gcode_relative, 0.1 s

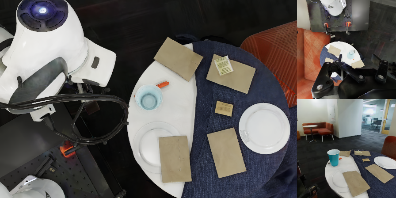R 311 168 532, -10 -14 -99, 4 99 -14, 88. Camera 372 -24 1359, 7 12 -99, 86 -51 0

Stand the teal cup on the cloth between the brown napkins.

G91 G1 X4.4 Y5.4 Z-13.1 A-1.9 B2.0 C2.9 S87.8
